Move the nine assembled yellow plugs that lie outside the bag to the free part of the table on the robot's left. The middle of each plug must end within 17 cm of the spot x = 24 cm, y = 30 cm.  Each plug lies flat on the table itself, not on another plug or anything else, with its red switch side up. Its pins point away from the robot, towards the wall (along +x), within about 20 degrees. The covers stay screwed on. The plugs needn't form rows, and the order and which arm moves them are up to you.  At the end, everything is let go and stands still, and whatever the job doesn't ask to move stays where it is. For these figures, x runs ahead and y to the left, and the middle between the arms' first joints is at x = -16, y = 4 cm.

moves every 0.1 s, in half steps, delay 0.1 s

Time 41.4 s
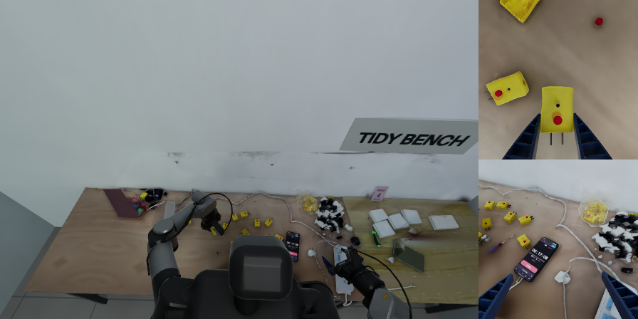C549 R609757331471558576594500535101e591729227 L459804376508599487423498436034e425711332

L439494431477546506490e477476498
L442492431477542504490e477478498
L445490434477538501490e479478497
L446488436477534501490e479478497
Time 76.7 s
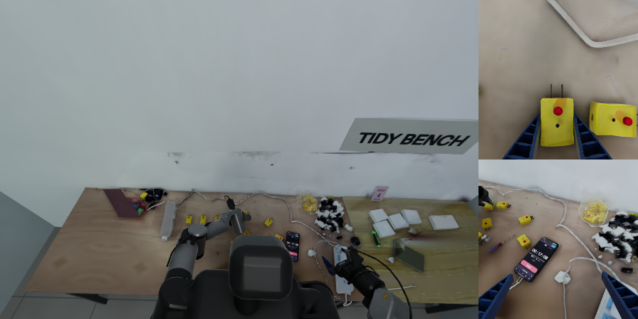C549 R609757331471558576594500535101e591729227 L492815403490586549592489537034e454722332

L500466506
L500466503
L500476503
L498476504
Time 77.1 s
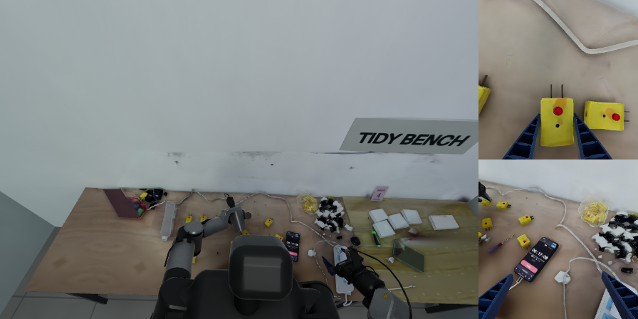C549 R609757331471558576594500535101e591729227 L492809403490586550592489537034e450719333

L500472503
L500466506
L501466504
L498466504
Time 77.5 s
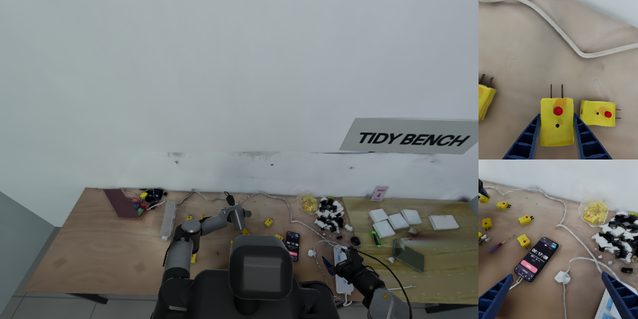C549 R609757331471558576594500535101e591729227 L492804403490586549592489537034e449717334

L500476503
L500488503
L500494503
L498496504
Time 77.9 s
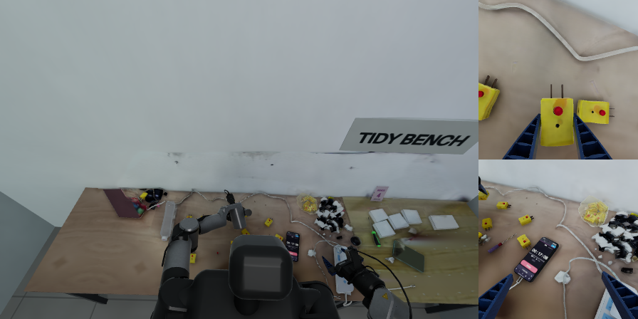C549 R609757331471558576594500535101e591729227 L492802403490586550592489537034e447716335

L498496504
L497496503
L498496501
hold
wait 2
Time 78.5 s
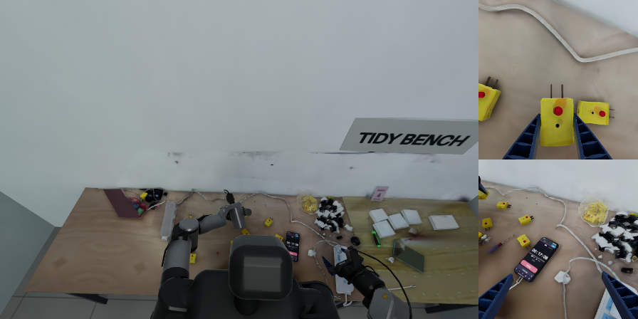C549 R609757331471558576594500535101e591729227 L492801404490586550592489537034e445716335

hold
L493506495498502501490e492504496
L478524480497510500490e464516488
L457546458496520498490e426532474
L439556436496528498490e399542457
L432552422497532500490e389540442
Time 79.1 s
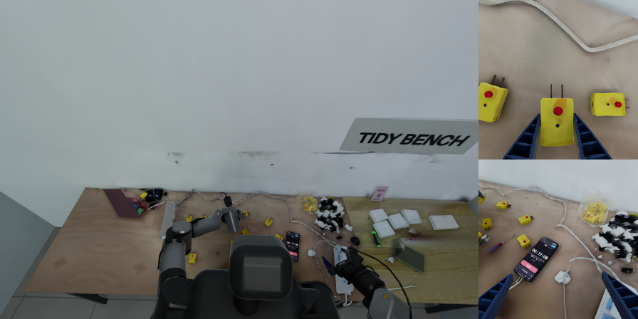C549 R609757331471558576594500535101e591729227 L484807397497587550597489524034e434720330

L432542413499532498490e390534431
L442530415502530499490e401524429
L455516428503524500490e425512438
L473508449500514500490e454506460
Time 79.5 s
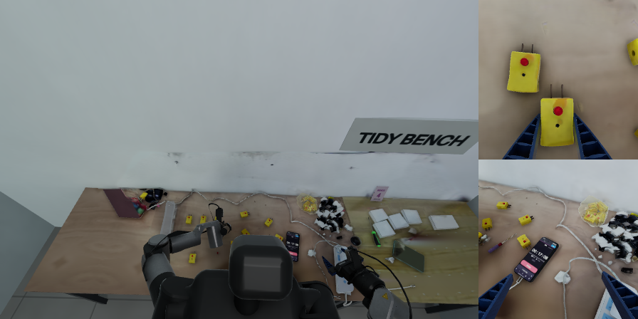C549 R609757331471558576594500535101e591729227 L473813381508586550599490502034e416725319

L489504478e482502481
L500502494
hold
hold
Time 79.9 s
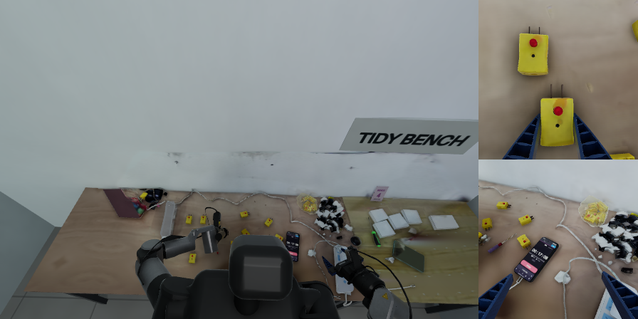C549 R609757331471558576594500535101e591729227 L471813379509586550599489500034e412726315

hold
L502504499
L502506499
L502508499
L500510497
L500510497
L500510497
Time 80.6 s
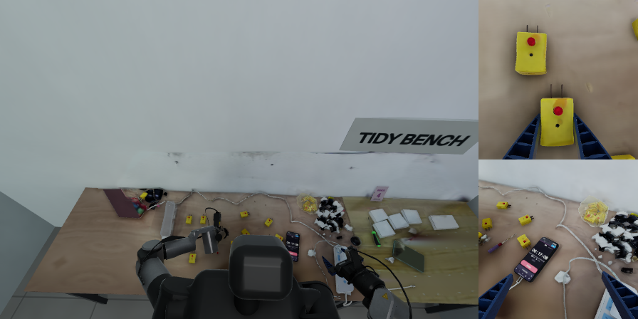C549 R609757331471558576594500535101e591729227 L472814379509586550599489500034e413726315

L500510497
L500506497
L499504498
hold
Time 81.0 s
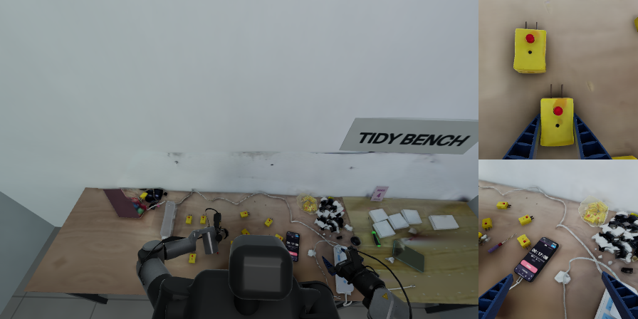C549 R609757331471558576594500535101e591729227 L472815379509586550599489500034e413727315

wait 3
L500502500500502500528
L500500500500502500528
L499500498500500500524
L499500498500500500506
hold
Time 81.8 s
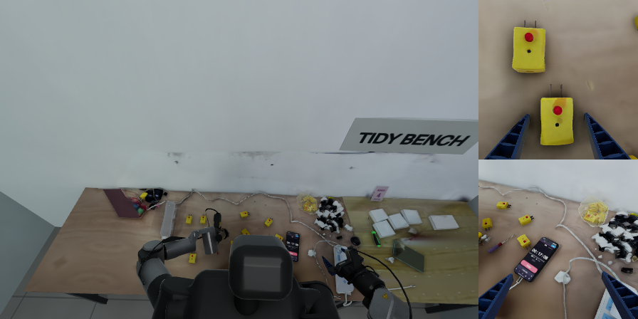C549 R609757331471558576594500535101e591729227 L472816379510586550599489499060e413726315

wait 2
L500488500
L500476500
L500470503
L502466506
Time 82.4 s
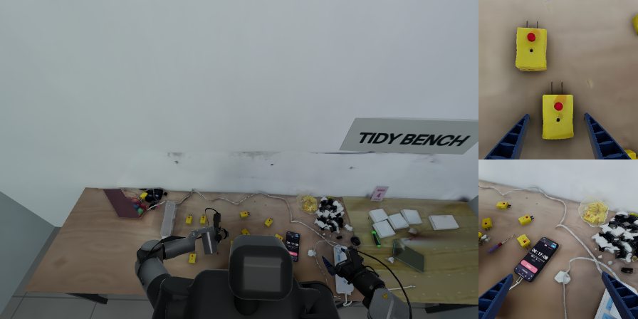C549 R609757331471558576594500535101e591729227 L472813378510586549599489499060e411725315

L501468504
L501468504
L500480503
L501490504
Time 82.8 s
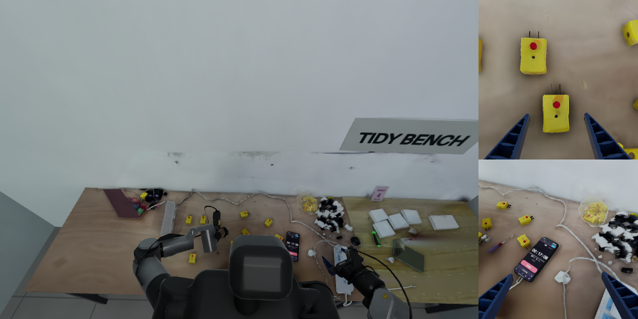C549 R609757331471558576594500535101e591729227 L472807378510586549599489499060e410723316

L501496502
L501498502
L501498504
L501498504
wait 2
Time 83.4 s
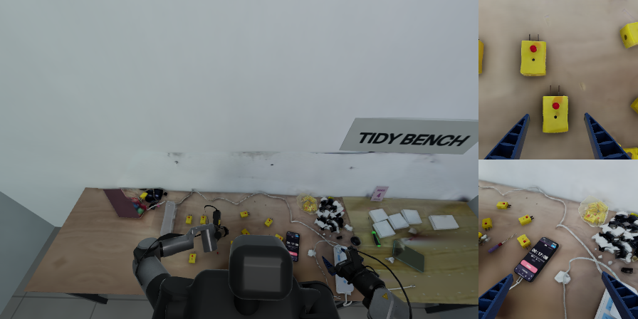C549 R609757331471558576594500535101e591729227 L472807378510586550599489499060e410722316

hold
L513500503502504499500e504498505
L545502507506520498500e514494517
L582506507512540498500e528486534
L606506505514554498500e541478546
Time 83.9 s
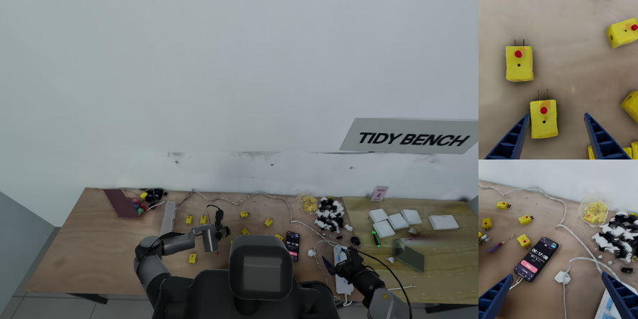C549 R609757331471558576594500535101e591729227 L478807380516584551599488489060e412721319

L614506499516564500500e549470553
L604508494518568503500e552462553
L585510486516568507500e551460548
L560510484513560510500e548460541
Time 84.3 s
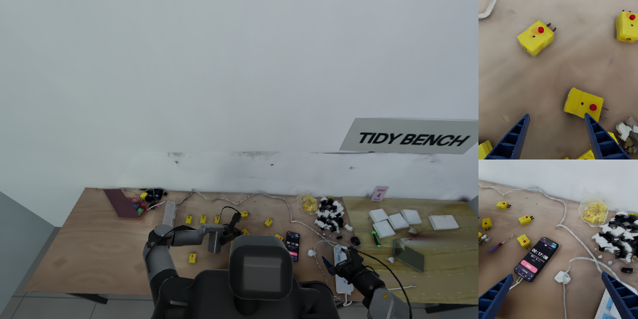C549 R609757331471558576594500535101e591729227 L500808379539579548583492445060e421715328

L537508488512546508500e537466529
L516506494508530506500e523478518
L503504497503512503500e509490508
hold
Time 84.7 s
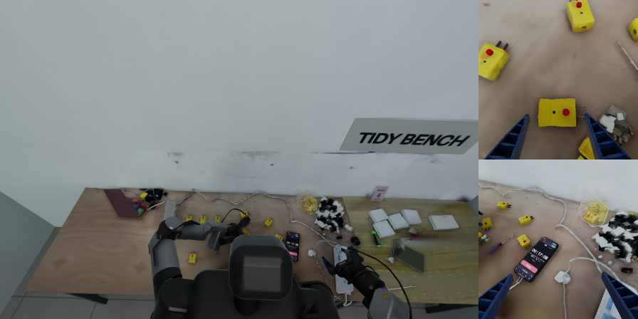C549 R609757331471558576594500535101e591729227 L507809377549578540564500423060e428709334

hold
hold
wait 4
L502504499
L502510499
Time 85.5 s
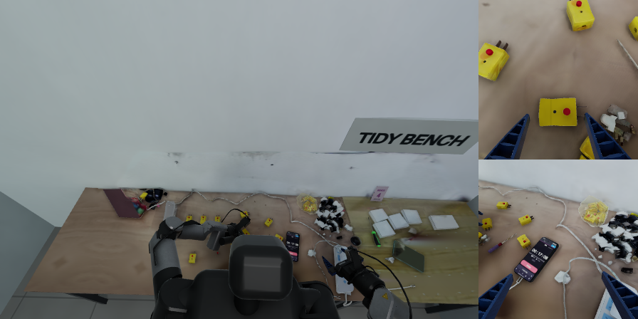C549 R609757331471558576594500535101e591729227 L507810377549578540564500423060e428709334

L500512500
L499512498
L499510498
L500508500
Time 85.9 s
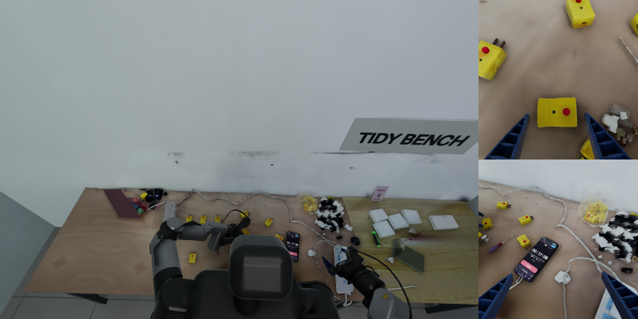C549 R609757331471558576594500535101e591729227 L507812376548578540564500423060e428711333

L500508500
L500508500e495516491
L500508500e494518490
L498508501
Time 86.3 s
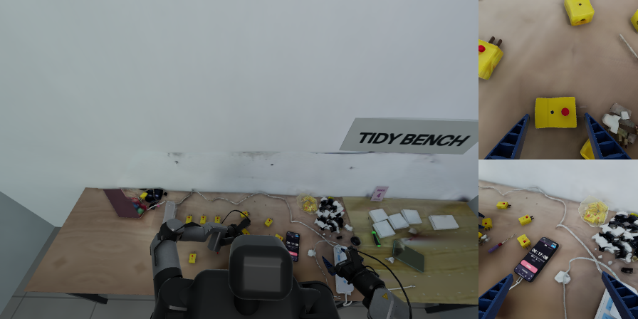C549 R609757331471558576594500535101e591729227 L508813376549578540563500422060e428713333

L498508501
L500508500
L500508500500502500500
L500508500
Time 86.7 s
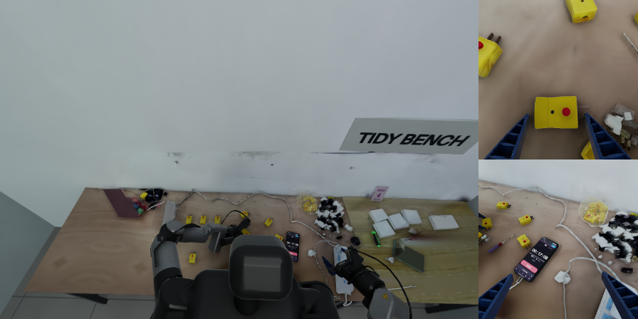C549 R609757331471558576594500535101e591729227 L508815376549577540563500423060e429715332

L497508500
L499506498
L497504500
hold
